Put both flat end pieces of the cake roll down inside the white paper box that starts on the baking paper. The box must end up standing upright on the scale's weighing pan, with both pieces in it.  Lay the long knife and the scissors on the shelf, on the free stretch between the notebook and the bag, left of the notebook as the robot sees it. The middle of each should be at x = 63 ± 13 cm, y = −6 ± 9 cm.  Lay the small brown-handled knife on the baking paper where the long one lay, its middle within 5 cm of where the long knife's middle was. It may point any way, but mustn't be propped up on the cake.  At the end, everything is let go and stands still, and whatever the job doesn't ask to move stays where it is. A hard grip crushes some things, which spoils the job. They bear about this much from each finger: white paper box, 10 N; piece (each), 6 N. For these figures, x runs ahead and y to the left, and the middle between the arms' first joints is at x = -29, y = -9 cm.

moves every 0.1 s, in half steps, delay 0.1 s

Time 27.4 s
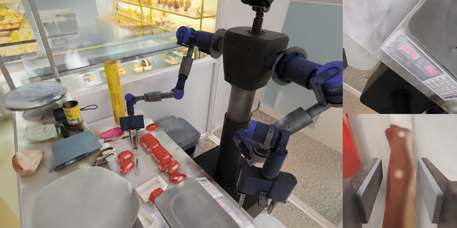C535 R441734507516565426402499478030e514680576 L576676356497600499403498523090e591665409

R503446499
R504420493
R510402490
R523410477499506502490
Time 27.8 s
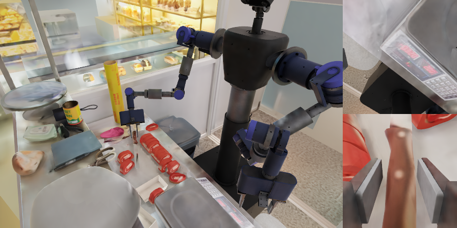C535 R442718507516565426402500478030e517680573 L576676356497600499403498523090e591665409

R534422468500514500490
R550432454498520499490
R557436444499526502490
R565440440500526500490
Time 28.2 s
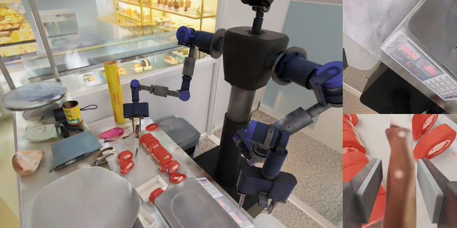C535 R452702497504565424400499494030e529679567 L576676356497600499403498523090e591665409

R566440438498524499490e588496499
R566438438500524500490e580498513
R566440441501522503490
R565440440499522502490
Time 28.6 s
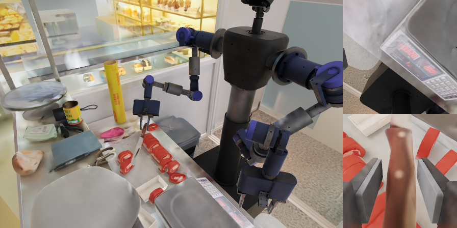C535 R465689484489565425401499513030e548676564 L576676356497600499403498523090e591665409

R566438441498524499490e566486506
R566438441498524499490e534506532
R563440443501522503490
R562438441501522503490
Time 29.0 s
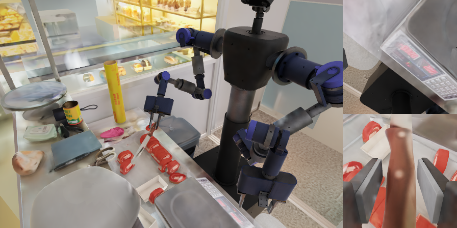C535 R478677473477564427405500530030e560674564 L576676356497600499403498523090e591665409

R565436440500522500490e489506498
R564436442501522503490e471508485
R559436441501522506490
R561436442501522503490
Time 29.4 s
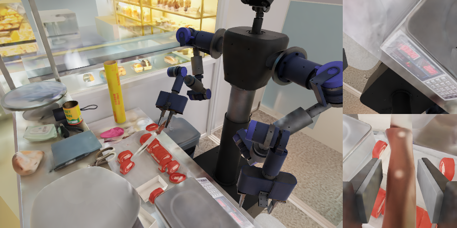C535 R491664461464565433412500548030e558674561 L576676356497600499403498523090e591665409

R562434441500524500490e430490433
R553440447501522503490e420482426
R547444452499518504490
R522468474501508503490
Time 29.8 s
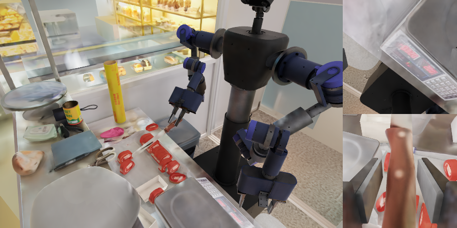C535 R504652449452565441422500563030e548670549 L576676356497600499403498523090e591665409

R503488492e479496488
Re484502499
hold
hold
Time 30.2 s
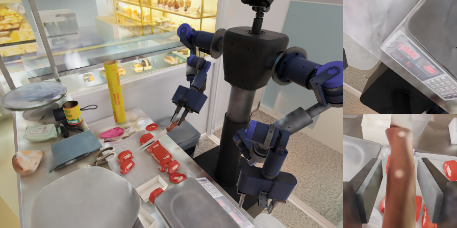C535 R506649447451565442423499564030e543668544 L576676356497600499403498523090e591665409

hold
R496500495e497500501
R481502482499504502490e491496492
R460504463501508503490e480488479
R439506447501510503490e471480468
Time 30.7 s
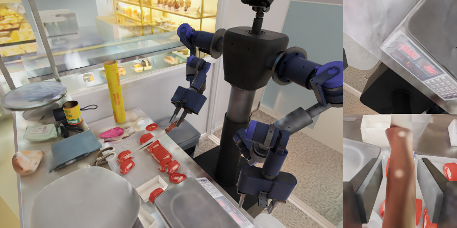C535 R503649444449564442424499565030e542667542 L576676356497600499403498523090e591665409

R423506436501510503490e465474462
R411508428502512504490e460466456
R406506422501512503490e456458451
R401504421501512503490e455452448
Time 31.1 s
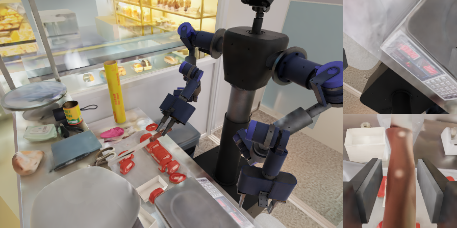C535 R484652427443564448431497572030e533659532 L576676356497600499403498523090e591665409

R401502421501512503490e455446448
R405502423499510502490e455440448
R411500428498508499490e458438452
R422500433498508499490e460436456
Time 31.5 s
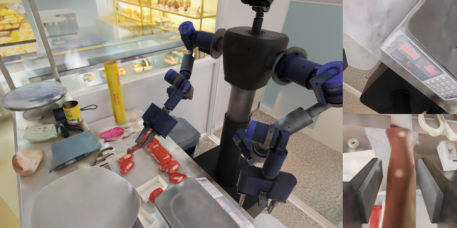C535 R466653412439563452436496577030e526649523 L576676356497600499403498523090e591665409

R435498439498506499490e465436459
R447498447499504497490e470440465
R458496455e475446473
R470496465498500499490e482458480
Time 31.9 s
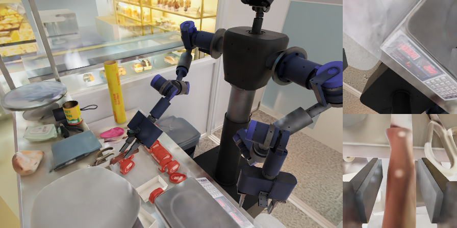C535 R452654398438564455439498579030e518636515 L576676356497600499403498523090e591665409

R481496475497500498490e487470487
R489498488e491482492
R495498497e495492497
hold
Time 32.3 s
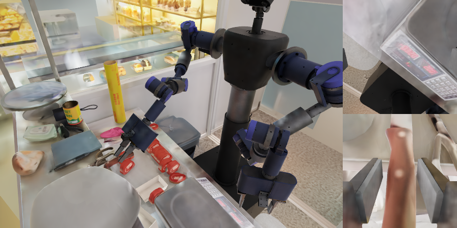C535 R449654395439564454439499579030e516631513 L576676356497600499403498523090e591665409

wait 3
R495510497
R491520492
R493516496501502498490
R493514496
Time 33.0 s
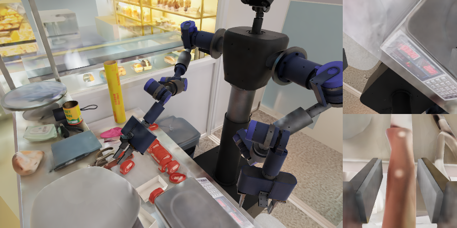C535 R448657394439565454440499580030e515630512 L576676356497600499403498523090e591665409

R490520493e480498501
R492516494e479500503
R491512496
R494506498500500500515
